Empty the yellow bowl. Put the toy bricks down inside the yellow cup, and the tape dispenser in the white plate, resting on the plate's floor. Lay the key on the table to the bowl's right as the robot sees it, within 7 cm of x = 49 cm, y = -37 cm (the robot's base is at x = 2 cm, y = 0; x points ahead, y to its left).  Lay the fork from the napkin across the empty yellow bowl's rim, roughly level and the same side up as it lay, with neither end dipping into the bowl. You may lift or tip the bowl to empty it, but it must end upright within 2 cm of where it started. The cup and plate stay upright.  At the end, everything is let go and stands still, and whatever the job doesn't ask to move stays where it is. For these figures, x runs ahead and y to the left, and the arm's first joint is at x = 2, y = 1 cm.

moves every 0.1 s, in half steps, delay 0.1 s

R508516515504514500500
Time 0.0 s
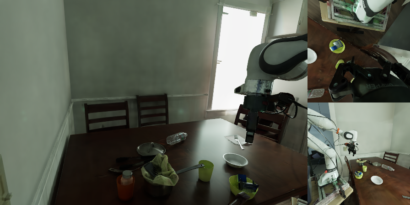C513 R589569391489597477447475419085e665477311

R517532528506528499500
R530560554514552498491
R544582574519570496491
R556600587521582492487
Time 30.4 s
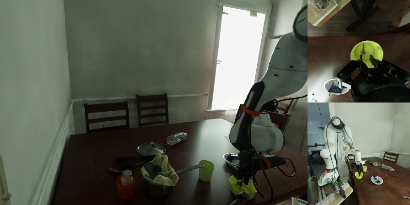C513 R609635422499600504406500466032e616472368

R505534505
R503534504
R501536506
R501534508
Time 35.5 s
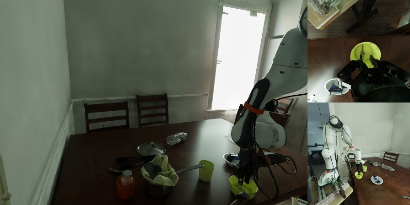C513 R609633420500600500406500467031e617470364

R510502515506502501500
R511498511506502501500
R509498509506502501500
R507498507
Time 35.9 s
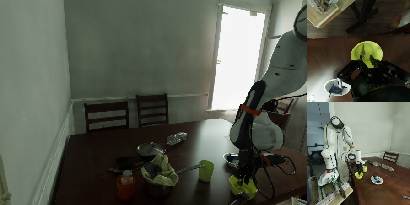C513 R609634422500600501405501468031e616472366

R506500503
R504502498
R503502494
R503502494
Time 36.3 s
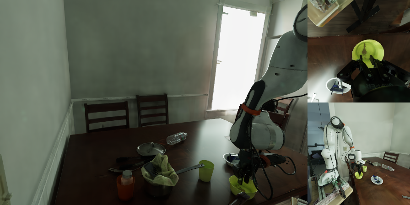C513 R610634423500600503405501468031e616472366

R501500494
hold
hold
hold
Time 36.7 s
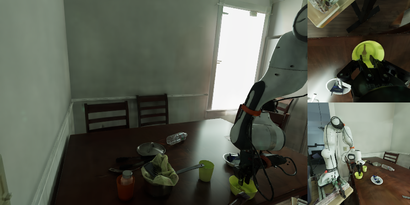C513 R610634422500600503405501468031e616472367

hold
R498504502
R498510502
R500512502
R502518502
R504522502
R503520504
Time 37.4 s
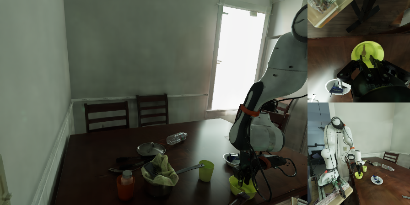C513 R610635422500600503405501468031e615472368

R501522506
R501522508
R499524510
R499524512
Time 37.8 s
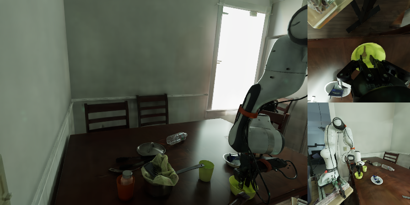C513 R610638421500600503405501468031e614474371

R499526512
R499526512
R499526512
R497524510
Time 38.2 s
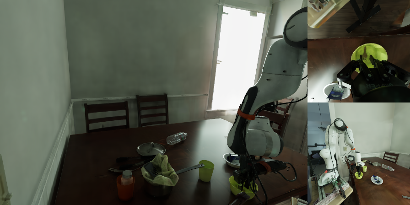C513 R610640421500600503405501468031e614475374

R497524510
R497524510
R497524512
R497524512
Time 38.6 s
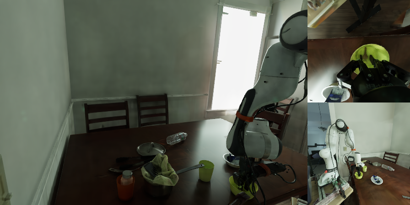C513 R610642421501600503405502468031e614477376

R497524512
R497524510
R500500500
hold
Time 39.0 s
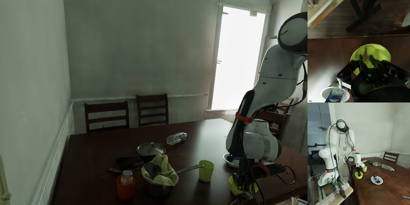C513 R610643421500600503405501468032e614478378

hold
hold
R500498500500500500468
R500498500500500500468
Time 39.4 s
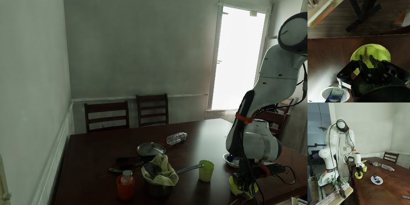C513 R610643421500600503405501468029e615478378

R500498498500500500471
R502498498500500500480
R502500498500500500485
R500500498500500500485
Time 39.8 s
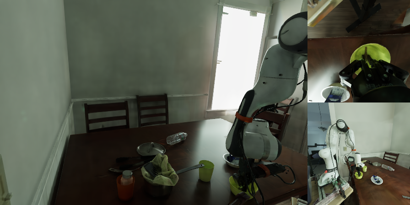C513 R610643422500600504405501468015e615477378

R500500498500500500485
hold
R500480498
R500462498
R498432498
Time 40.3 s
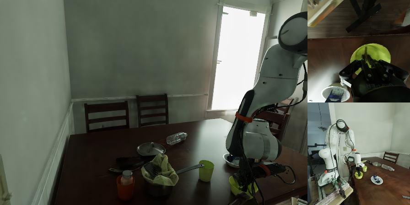C513 R611643422501600504405502468015e614477377

R492406497
R483390504
R477386507497502506490
R480414500495504505490
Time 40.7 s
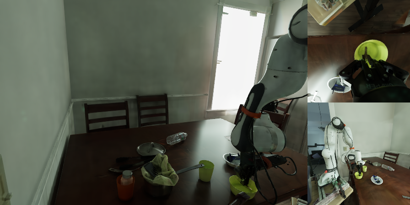C513 R612633424503600505406504466015e615472367

R487444492495506505490
R493470489496504503490
R497486488
R497494490
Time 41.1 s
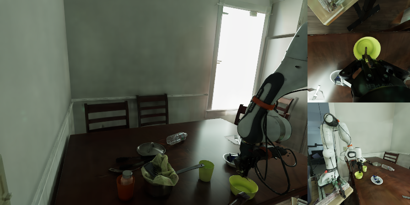C513 R610625425500600505406501467015e622468357

R499494494
R498492498
R498492502
R498492504
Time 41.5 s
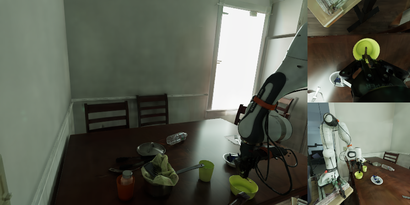C513 R610625423500600503406501467015e623467357

R498496504
hold
hold
hold
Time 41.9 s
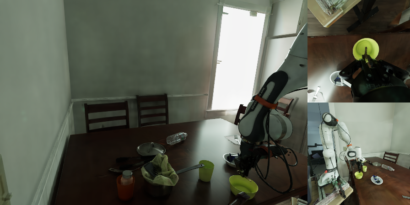C513 R609624424500600503405501467015e624467356

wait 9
R494502530
R485502561
R471502607
R463504643
R456510666
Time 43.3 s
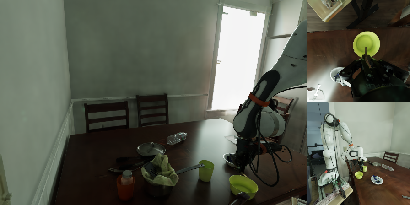C513 R606622435499600504405500469015e619469361

R455514678
R454520682
R458522684
R461540679
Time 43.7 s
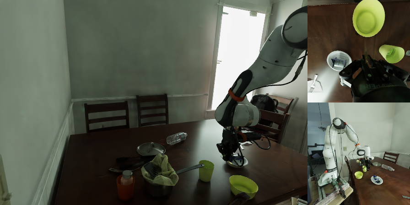C513 R600622456500600504405501469015e611475372

R463556671
R472582632
R480600596
R491600557
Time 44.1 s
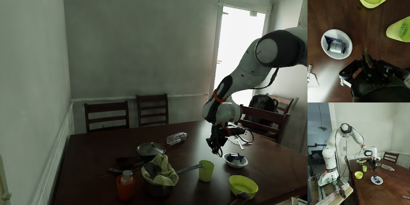C513 R594627478501600504405502468015e604486385

R496590534
R499570522
R500554520
R500532520503500504490
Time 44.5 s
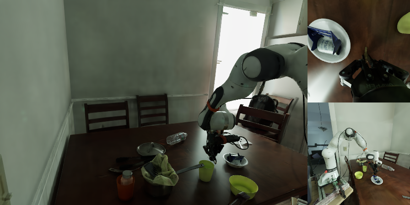C513 R594641481502600500405502468015e600496394

R500518518505500505490
R500506518505500505514
R500504514505500507509
R501504512505498505509
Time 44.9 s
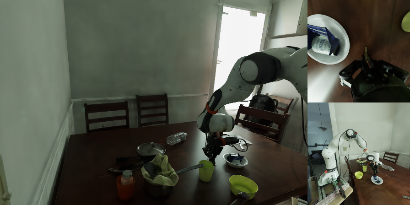C513 R593643482502600500405502468018e600499396

R501504510505498505500
R503478506505498505500
R502450500
R521414511
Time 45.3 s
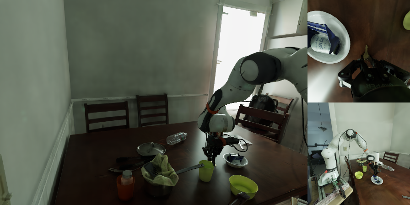C513 R594643483501600502405501468024e601498396

R538382521
R581386544502508502500
R619402563502518502500
R646438580502526500505
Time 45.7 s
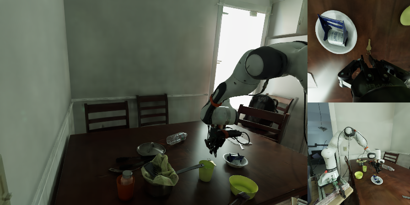C513 R599631490499600506404501471024e604495394

R654468591504530500505
R647488598504534500506
R638502605506534501500
R634510611506536501500
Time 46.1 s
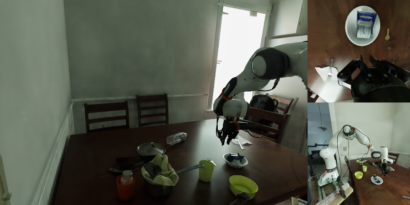C513 R623624504499599512401501486030e613496398

R633510617506536501500
R635510619506538501505
R636508623508540499505
R631516620506536499500
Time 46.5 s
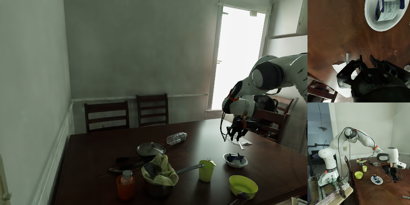C513 R645624520501598517400500504035e620506407

R625528618506530499500
R597538600502520498500
R575544583500512498500
R537536559498508500500
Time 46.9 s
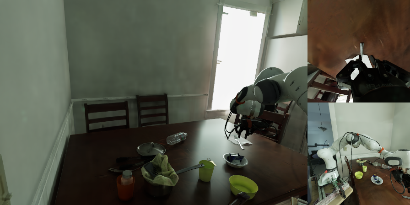C513 R665627534504598521402500518037e629520414

R509522539
R491506523
R484496514
R487492507
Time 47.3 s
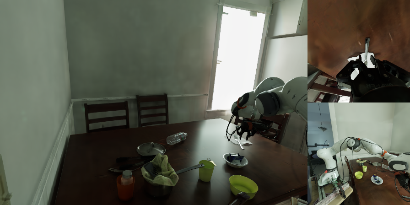C513 R669632540505597522402500520037e634531417

R490492503
R496494500
hold
R502502496
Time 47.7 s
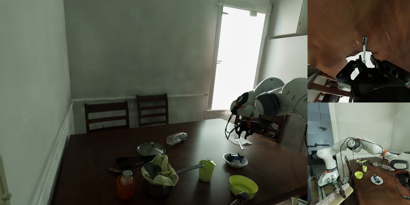C513 R667630541504598521402499521037e634532417

R502504496
R500504498
hold
hold
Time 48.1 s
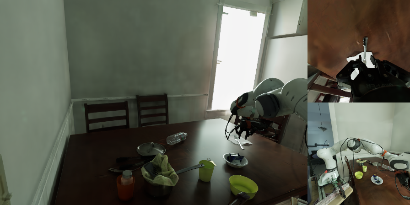C513 R668631540504598520402500521037e634533417

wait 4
R499516506504494498500
R498536514506490499500
R498554516508490499500
R498566520508490499500
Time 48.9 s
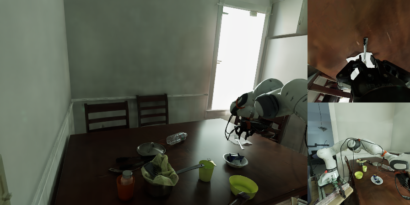C513 R668633540505598520402501520037e634534417

R500564518508492499500
R502554518508494501500
R504536519508494501500
R504522519508494501500
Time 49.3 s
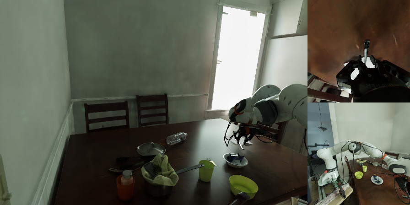C513 R667642540506598520402502518037e634540418

R504514519508496501500
R502512518508496503500
R502510516508496503463
R502508514508496503463
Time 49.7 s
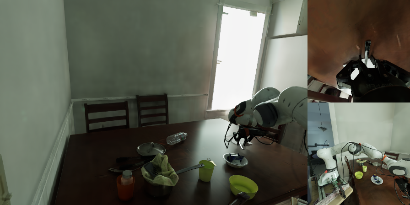C513 R667644541506598520402502518034e635542418

R503508512508496503466
R503510510506496503475
R503510510506496503484
R503510508506496503488
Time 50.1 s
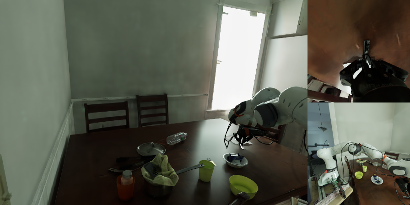C513 R667643542505598521402502517012e635543418

R503510508506496501488
R502510504504498500488
R498486500
R497460496
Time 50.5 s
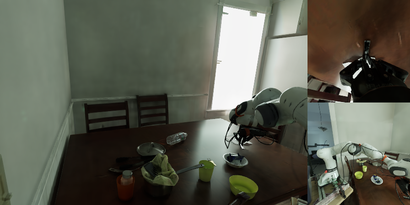C513 R668643543505597523401501516012e636542418

R487422476
R475384455
R454360414498504502490
R434348377496508502490
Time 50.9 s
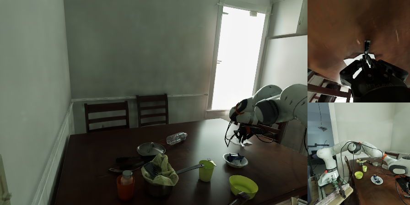C513 R667635543505596526401501516012e633533416

R417376333494522503490
R408416292489534505490
R409474249485550506490
R417526216481558508490
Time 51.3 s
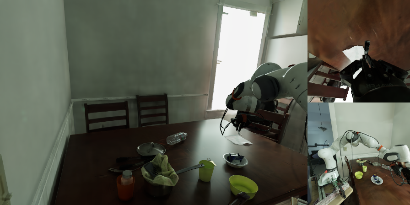C513 R655613538508595532402501522012e623512410

R427554203481564508490
R432554206483564506490
R430526230489564505490
R422494259495562505490
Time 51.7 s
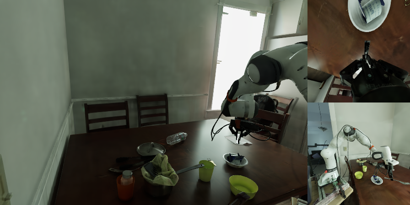C513 R642621503516596521414503551012e607495395

R414476278499560506490
R411474284501560508490
R413480286501560508490
R415486288501560510490
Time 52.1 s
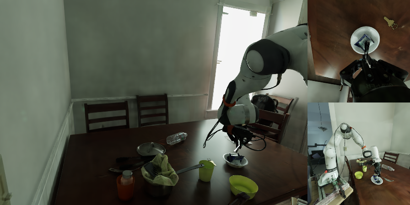C513 R631619481522596518429503570012e597486380

R415492288501560510490
R416498291501560512490
R414504290499560512490
R417512289494560513490
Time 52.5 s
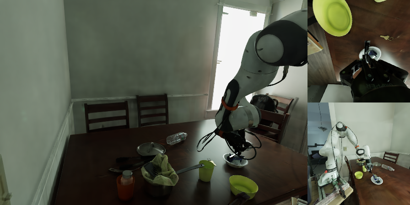C513 R618616457526595516450500586012e590479360

R422530295493554511490
R429544304491548511490
R447554335491536509490
R468556363489526507490
